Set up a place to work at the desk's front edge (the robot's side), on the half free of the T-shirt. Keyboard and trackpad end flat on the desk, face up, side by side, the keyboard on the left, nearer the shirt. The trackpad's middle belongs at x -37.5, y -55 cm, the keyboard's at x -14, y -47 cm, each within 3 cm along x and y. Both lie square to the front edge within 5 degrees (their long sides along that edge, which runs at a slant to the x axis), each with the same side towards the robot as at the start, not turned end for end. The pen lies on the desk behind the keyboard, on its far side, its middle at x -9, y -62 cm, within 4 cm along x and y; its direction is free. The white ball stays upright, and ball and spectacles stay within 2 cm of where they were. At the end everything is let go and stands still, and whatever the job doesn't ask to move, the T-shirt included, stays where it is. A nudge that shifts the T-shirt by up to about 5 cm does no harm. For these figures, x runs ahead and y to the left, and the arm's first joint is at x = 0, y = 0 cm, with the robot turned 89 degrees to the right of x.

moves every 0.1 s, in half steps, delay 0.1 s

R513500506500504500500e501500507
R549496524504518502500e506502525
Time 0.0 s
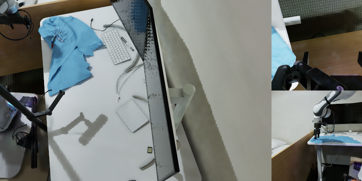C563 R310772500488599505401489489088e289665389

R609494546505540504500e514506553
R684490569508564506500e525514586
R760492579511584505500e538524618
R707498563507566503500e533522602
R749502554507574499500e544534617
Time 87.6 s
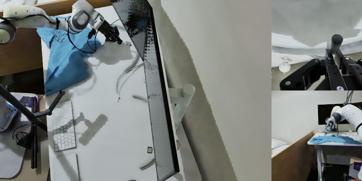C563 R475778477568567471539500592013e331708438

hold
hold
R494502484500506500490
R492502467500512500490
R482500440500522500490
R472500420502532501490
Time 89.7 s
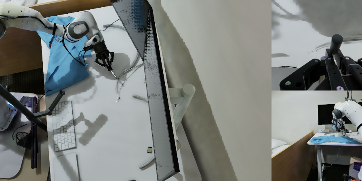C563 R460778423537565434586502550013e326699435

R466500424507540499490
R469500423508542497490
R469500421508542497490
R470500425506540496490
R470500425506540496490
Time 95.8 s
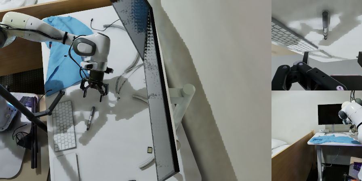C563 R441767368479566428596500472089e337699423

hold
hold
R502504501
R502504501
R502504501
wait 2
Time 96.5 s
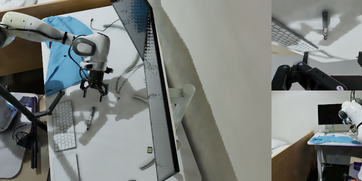C563 R441767367479567428596500472089e337698423

hold
hold
hold
hold
hold
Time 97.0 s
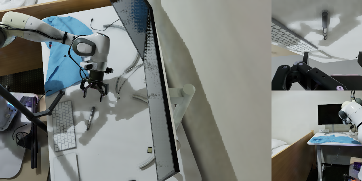C563 R441767368480567428596500473089e337698423

hold
hold
hold
hold
hold
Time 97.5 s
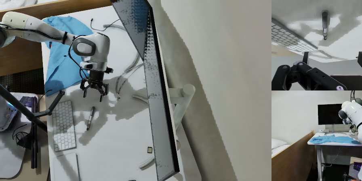C563 R441767368480567428596500473089e337698423

done
